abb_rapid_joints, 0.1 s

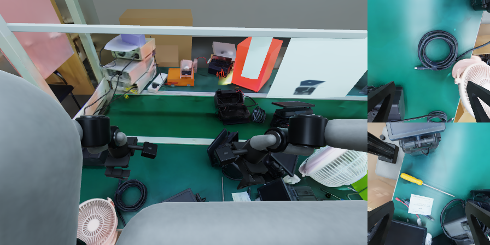R joints -50 73 -78 -137 1 31 -49, 307 -103 234, -11 33 -94, 97 24 -3, 89. L joints -52 78 -79 -130 -6 42 -50, 349 241 210, 0 0 -100, -100 1 0, 89. Torso joints 720. Base. Camera 64 59 713, 70 -1 -72, -1 -100 1
T_ROB_R: MoveAbsJ [-49.9,73.4,-78.1,-137.2,1.2,30.6,-48.6], vmax, fine, tool0;
T_ROB_R: g_MoveTo 89.2;
T_ROB_L: MoveAbsJ [-51.7,77.6,-78.5,-129.7,-5.9,41.8,-49.6], vmax, fine, tool0;
T_ROB_L: g_MoveTo 89.4;
Set_torso [720.0];
Set_base [0.0,0.0,0.0];

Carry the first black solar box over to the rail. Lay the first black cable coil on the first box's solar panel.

T_ROB_R: MoveAbsJ [-45.2,71.6,-77.5,-134.1,1.2,20.5,-48.0], vmax, fine, tool0;
T_ROB_R: g_MoveTo 88.4;
T_ROB_L: MoveAbsJ [-48.6,78.4,-78.4,-125.0,-6.3,36.6,-47.7], vmax, fine, tool0;
Set_base [-0.3,0.0,0.0];
